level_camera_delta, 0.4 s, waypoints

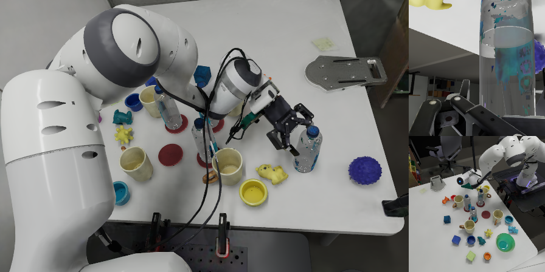R 180 728 414, 58 53 -62, 72 1 69, 88. Camera 856, -14 83 54, 99 17 0

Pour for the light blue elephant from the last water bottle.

R507511493503499501499
